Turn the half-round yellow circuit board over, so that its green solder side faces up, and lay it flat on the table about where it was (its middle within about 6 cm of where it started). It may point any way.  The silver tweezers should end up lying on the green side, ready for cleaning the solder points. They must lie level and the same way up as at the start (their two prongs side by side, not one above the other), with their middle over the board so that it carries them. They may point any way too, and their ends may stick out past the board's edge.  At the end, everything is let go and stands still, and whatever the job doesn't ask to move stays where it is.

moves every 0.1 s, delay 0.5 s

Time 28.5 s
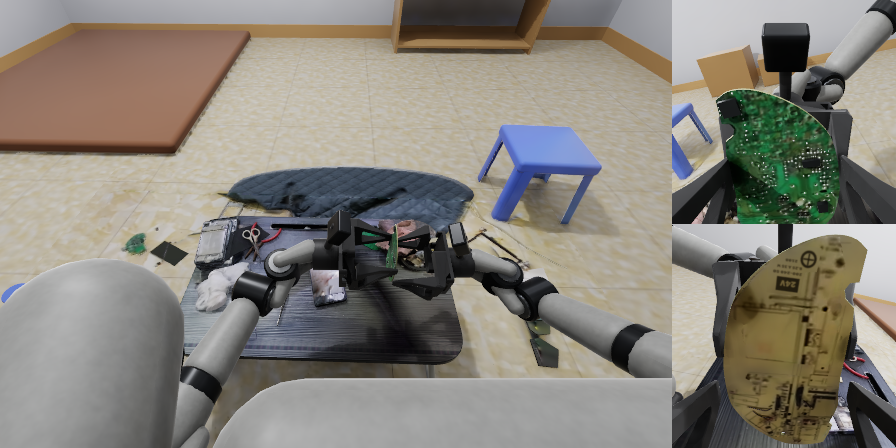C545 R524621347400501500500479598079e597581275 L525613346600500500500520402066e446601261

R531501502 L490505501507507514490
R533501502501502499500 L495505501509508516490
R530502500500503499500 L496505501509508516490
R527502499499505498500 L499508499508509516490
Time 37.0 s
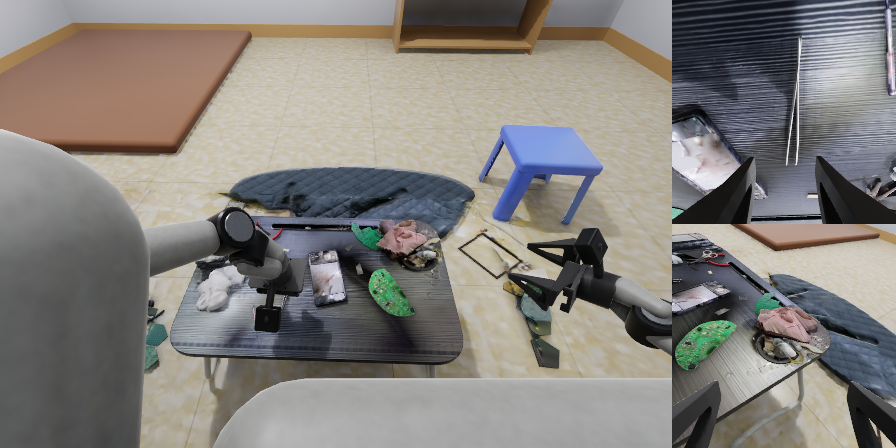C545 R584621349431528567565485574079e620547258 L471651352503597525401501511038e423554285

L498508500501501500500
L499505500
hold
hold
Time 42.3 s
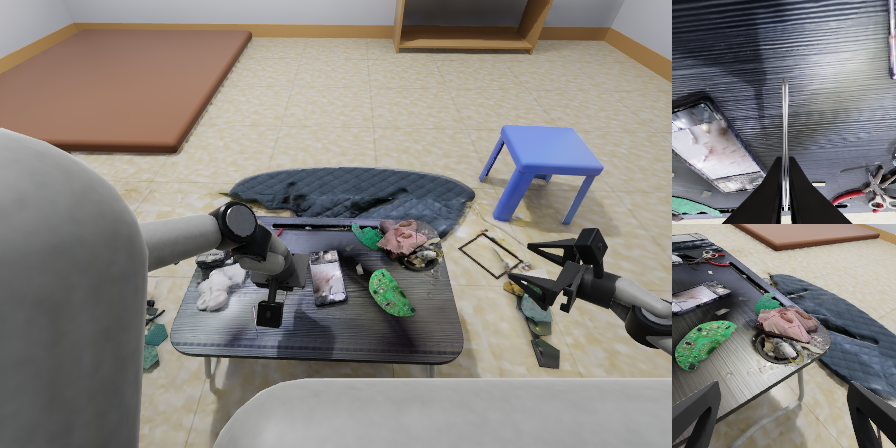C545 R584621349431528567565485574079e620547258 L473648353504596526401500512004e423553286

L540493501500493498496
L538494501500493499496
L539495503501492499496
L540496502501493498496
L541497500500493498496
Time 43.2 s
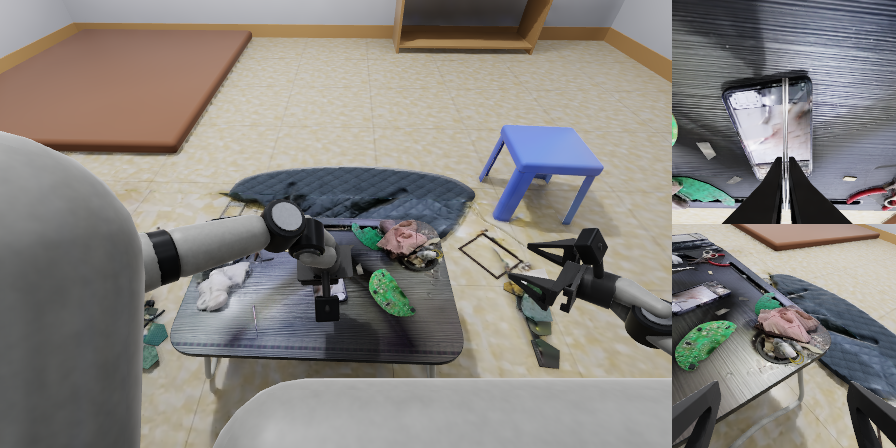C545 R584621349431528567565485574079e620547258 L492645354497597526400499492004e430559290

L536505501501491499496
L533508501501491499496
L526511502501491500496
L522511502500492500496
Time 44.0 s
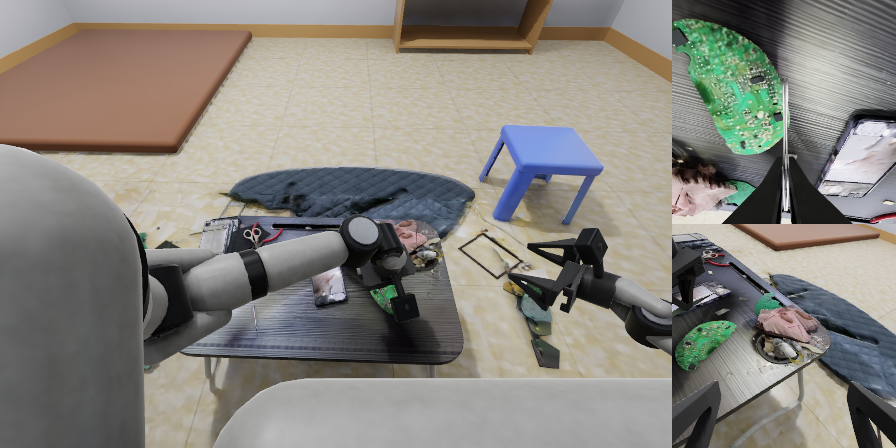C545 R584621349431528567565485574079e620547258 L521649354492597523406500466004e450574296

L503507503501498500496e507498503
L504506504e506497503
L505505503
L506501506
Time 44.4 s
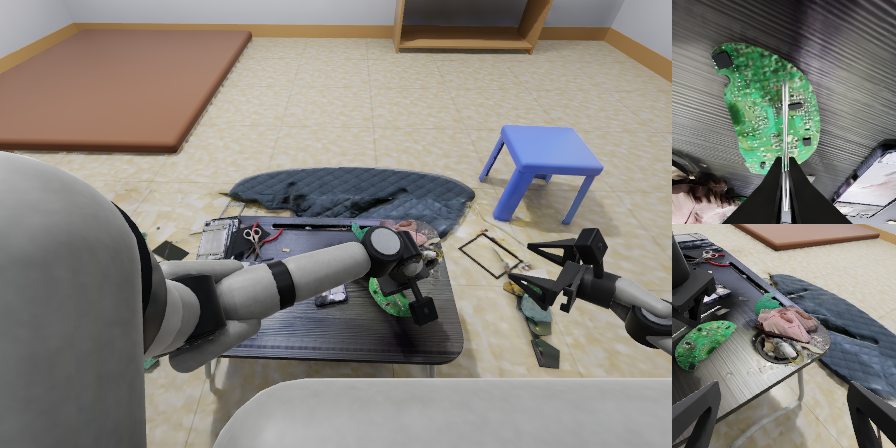C545 R584621349431528567565485574079e620547258 L527653354490597522409500460004e457578296

L506502505502498499496
L504501504
L503499504
L502498504
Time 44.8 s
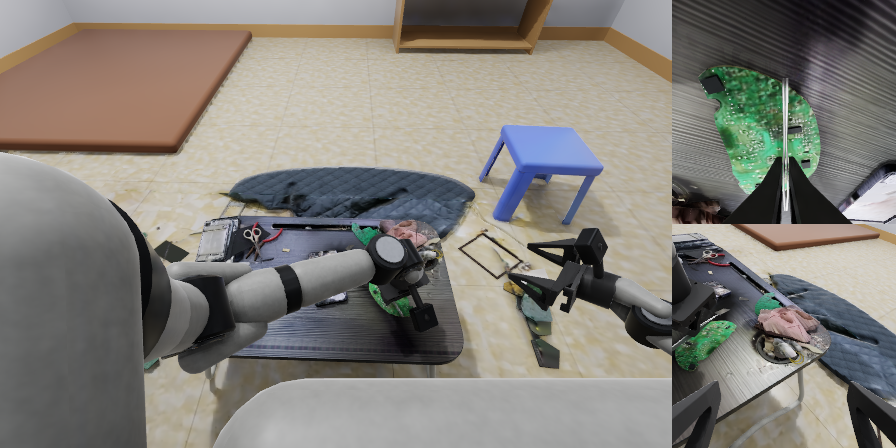C545 R584621349431528567565485574079e620547258 L527657353488597521409498458004e459578296

L502498505
L502498505
L501499503
hold
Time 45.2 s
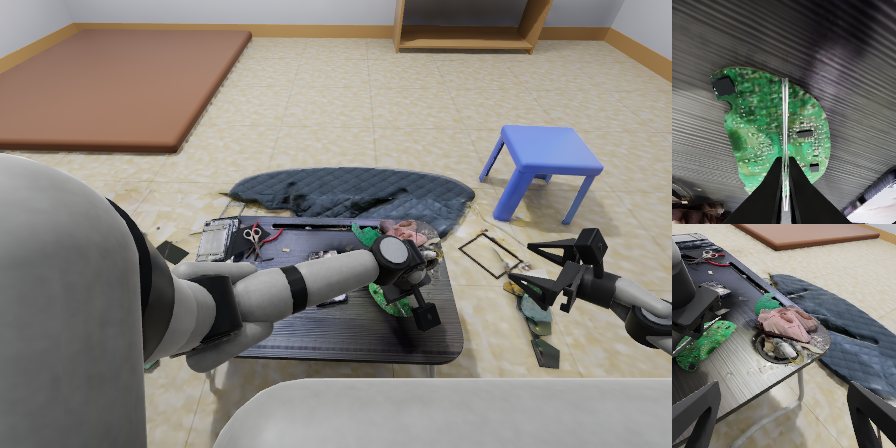C545 R584621349431528567565485574079e620547258 L529658353488597521410498457004e461579296

hold
hold
hold
L500500502
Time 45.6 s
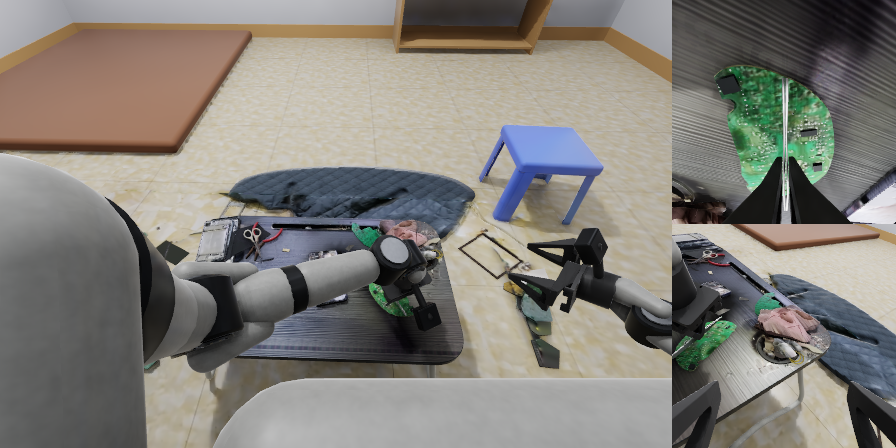C545 R584621349431528567565485574079e620547258 L529658354488597522410499457004e461579296

L500500504
L499500506
L499499507
L499501506
L500502506
L500502504
L501502502
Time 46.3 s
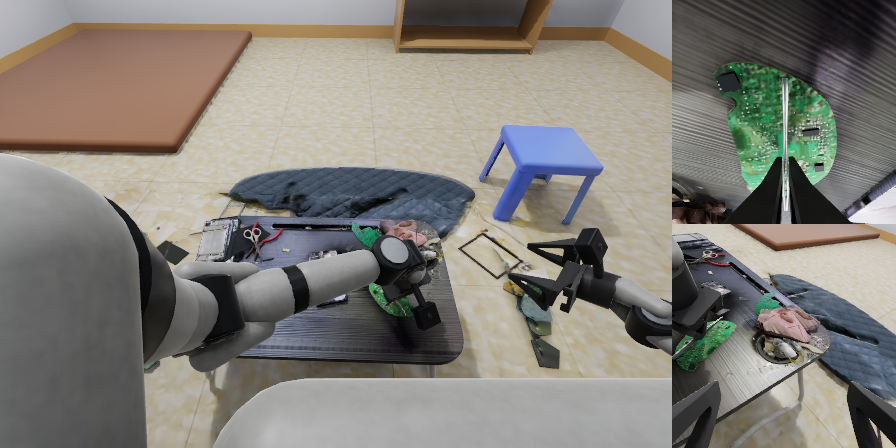C545 R584621349431528567565485574079e620547258 L529658355488597522410499456004e462579296

L501502501
L501502501
L500503501
L501503500
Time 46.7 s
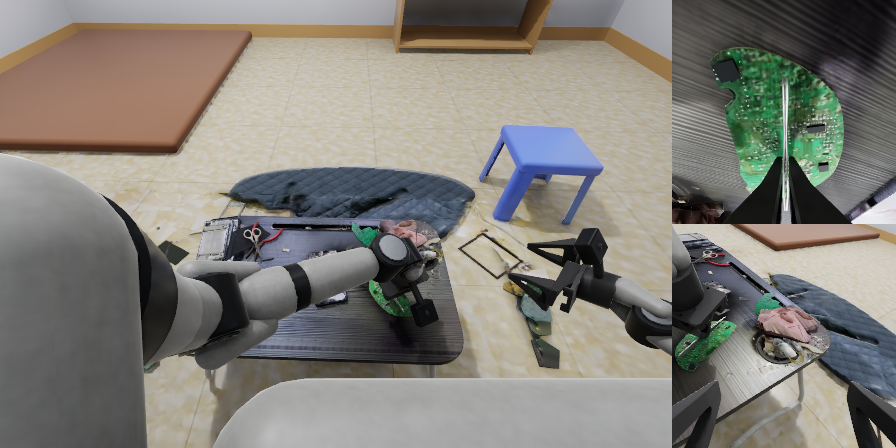C545 R584621349431528567565485574079e620547258 L528660357488597522410499456004e463578297

L500504500
L500505499
L500500500
L500500500500500500496
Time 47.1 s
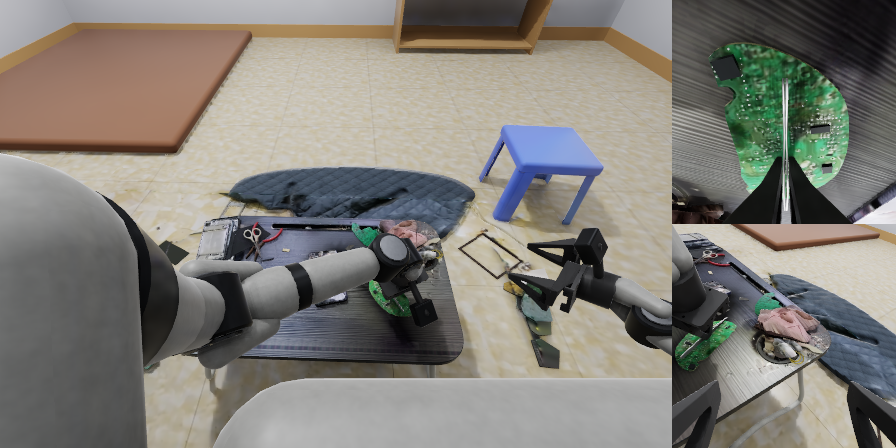C545 R584621349431528567565485574079e620547258 L528660357488597523410499456004e463579297

hold
hold
L500501499500500500526
L500501499500500500526
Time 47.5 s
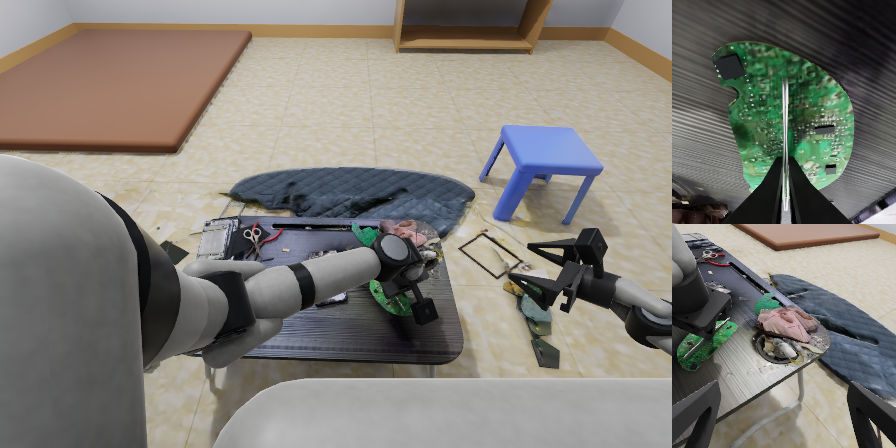C545 R584621349431528567565485574079e620547258 L529660358489597523410500456004e464579297

L500500499500500500520
hold
hold
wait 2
L500491499
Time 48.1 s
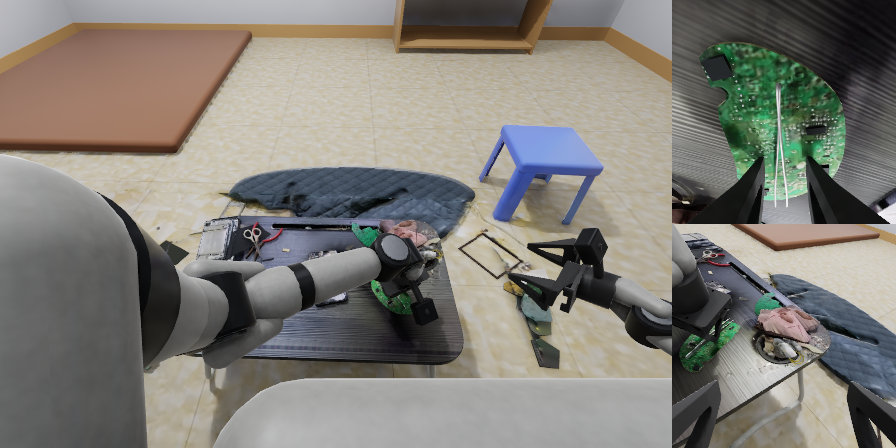C545 R584621349431528567565485574079e620547258 L529661358489596524410500456027e464579297

L500480499
L498466501
L495457502
L492453501
L490454498
L488464496e480474508
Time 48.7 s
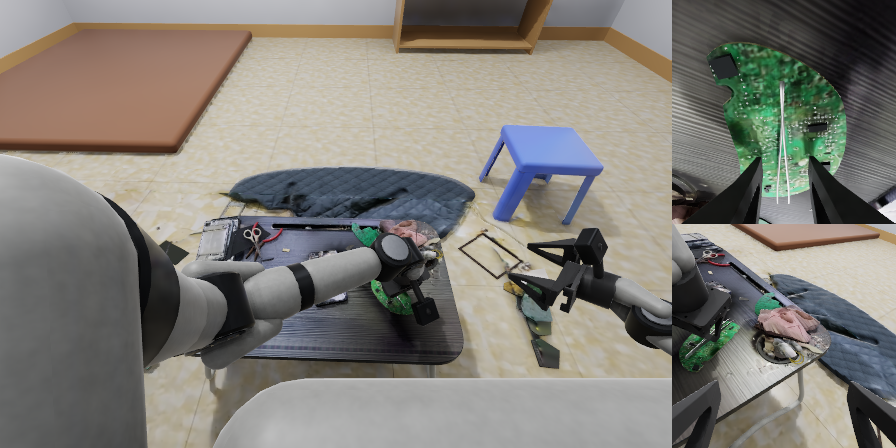C545 R584621349431528567565485574079e620547258 L530659358490597524410501456029e463578297

L488471496e483472508
L491483499
L495492503
L497499500
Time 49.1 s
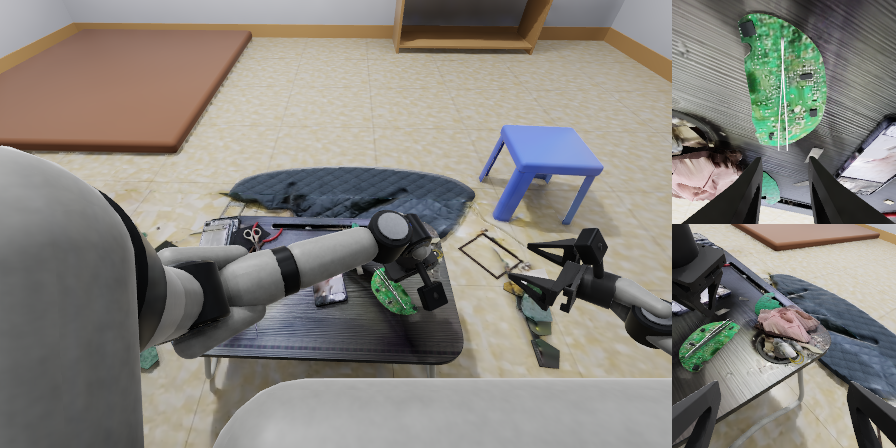C545 R584621349431528567565485574079e620547258 L530645357490597524410502456029e458575298

L498499500
L498499500
L498499500
hold
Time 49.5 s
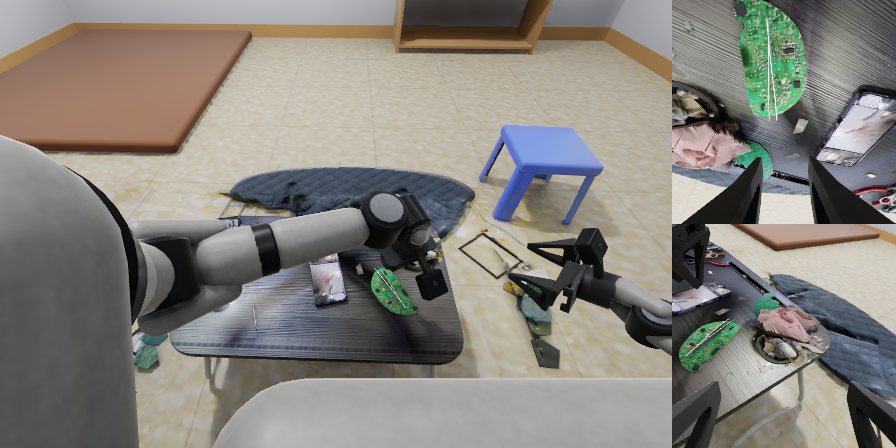C545 R584621349431528567565485574079e620547258 L527633356490596525410502456029e451567300

hold
hold
hold
hold
hold
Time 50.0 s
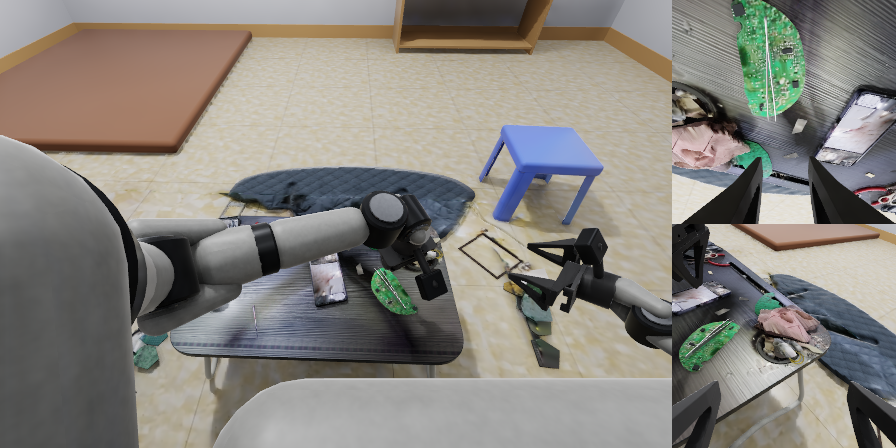C545 R584621349431528567565485574079e620547258 L526633355490597524410501456029e451567300

hold
hold
hold
hold
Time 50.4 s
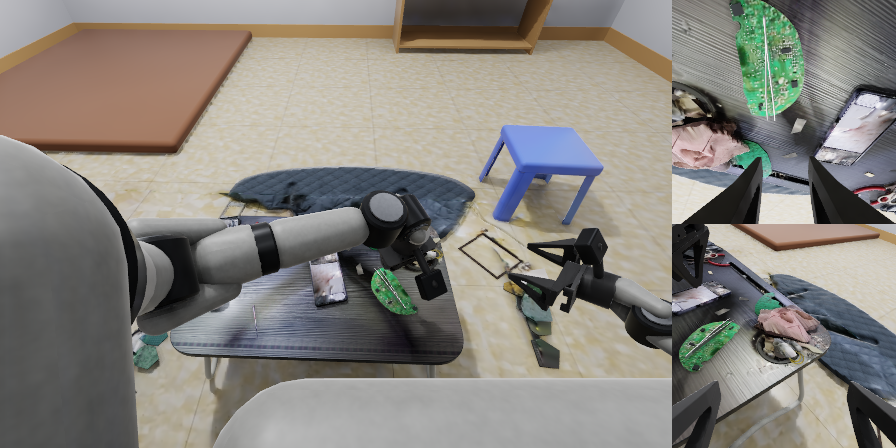C545 R584621349431528567565485574079e620547258 L526633356489596524410501456029e451567300

hold
hold
hold
hold
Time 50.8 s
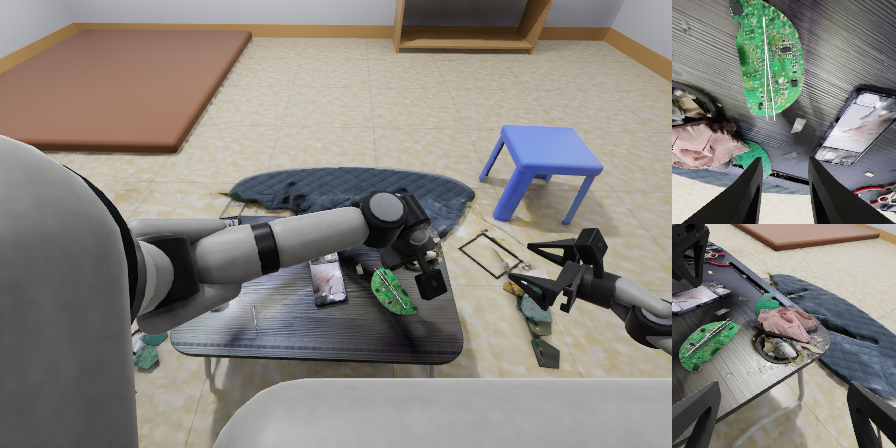C545 R584621349431528567565485574079e620547258 L526633356489596524410501456029e451566300

done
